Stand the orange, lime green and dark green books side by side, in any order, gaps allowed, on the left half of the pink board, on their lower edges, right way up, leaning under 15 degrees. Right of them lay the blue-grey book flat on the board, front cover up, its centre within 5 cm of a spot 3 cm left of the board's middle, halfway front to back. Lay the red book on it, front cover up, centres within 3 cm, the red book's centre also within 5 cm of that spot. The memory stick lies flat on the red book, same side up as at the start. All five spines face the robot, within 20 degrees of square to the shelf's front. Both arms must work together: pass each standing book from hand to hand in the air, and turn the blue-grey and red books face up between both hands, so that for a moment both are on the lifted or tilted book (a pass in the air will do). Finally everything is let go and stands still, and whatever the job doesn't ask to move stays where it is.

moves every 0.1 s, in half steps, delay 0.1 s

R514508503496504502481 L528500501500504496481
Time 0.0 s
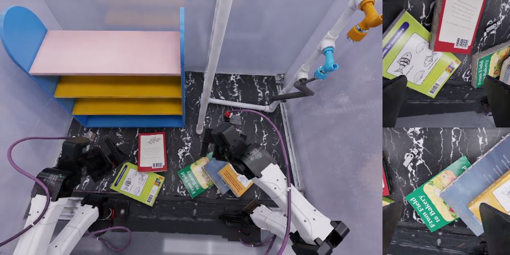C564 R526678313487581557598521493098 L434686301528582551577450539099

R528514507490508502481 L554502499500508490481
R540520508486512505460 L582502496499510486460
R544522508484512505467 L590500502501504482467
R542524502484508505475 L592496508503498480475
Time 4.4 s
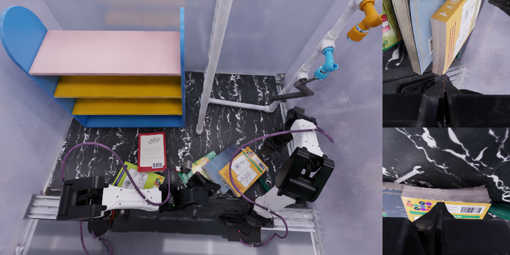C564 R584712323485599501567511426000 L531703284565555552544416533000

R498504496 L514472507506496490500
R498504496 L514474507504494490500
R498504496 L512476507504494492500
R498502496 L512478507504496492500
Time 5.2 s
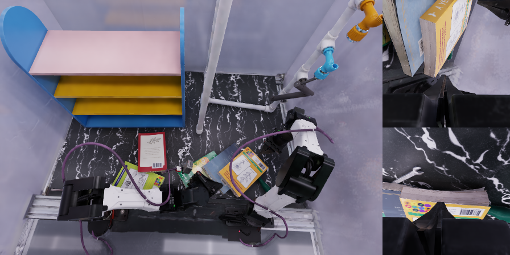C564 R584713323483599501568512427000 L533700285567551555539414532000

hold
L496506500
L496508500
L496506498
L496506498
L496506500
L496506498
L496506498
L496506500
L496506500
L498506500
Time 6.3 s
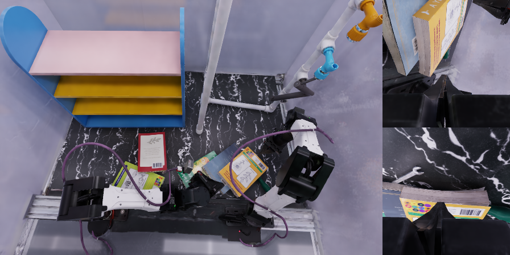C564 R584713323483599501568512427000 L533699285567550555538413532000

L498506498
L498504500
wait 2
R500504502 L500508500
R500508502 L500514502
R500512502500502500500 L500520504
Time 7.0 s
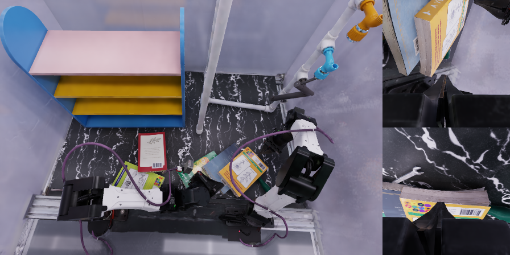C564 R584713323483599501568512427000 L533699285567550555538414532000

R500516500 L502524506
R500518504 L502524504500502498500
R502520506 L504522504
R502520508 L504520504
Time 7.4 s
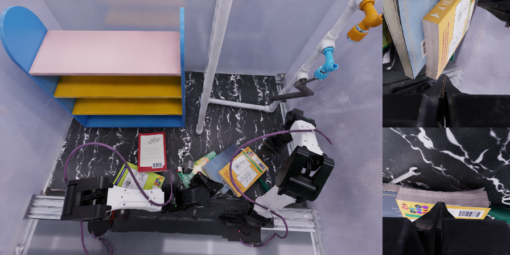C564 R584714322483598500567512427000 L533703285566551555540414532000

R502520508 L506516506
R502522508 L504516508
R502524508 L504516510500504496500
R502526506 L503518512
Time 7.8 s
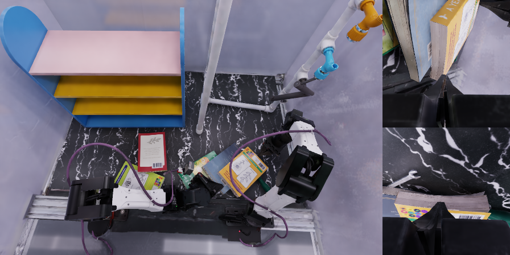C564 R584716322483599501568512427000 L534705285566551554540414533000

R500526506 L503518514
R500526506 L503518514
R500524506 L505518512
R500526506498504500500 L503518512504504498500
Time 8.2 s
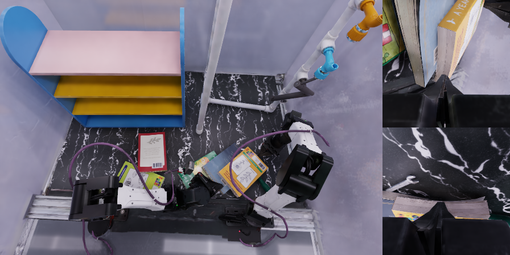C564 R584718322483599501568512427000 L534708286567551554539414533000

R500526506 L505516512
R500528506 L503516512
R500530504 L505514512
R498530504 L505512512
